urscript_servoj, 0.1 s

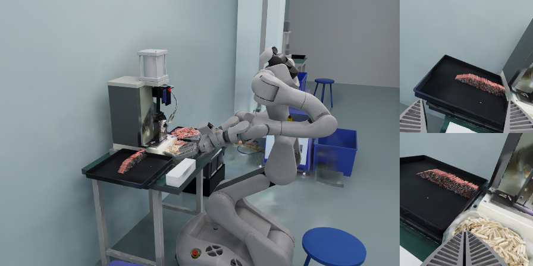R joints -75 -38 -47 -137 28 -43 -42, 471 5 58, 85 27 -46, 41 -88 23, 0. L joints 142 -18 -9 -167 -18 30 -11, 352 256 180, 93 0 -38, 13 -93 33, 119. Camera -316 1663 825, 35 -87 -34, -93 -38 0
servoj([-1.3177, -0.6645, -0.8172, -2.3888, 0.4959, -0.7488, -0.7270]) # right
rq_move(255) # right
servoj([2.4740, -0.3125, -0.1498, -2.9095, -0.3056, 0.5320, -0.1870]) # left
rq_move(3) # left

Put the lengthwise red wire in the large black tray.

servoj([-1.3190, -0.6654, -0.8142, -2.3904, 0.4970, -0.7429, -0.7265]) # right
rq_move(254) # right
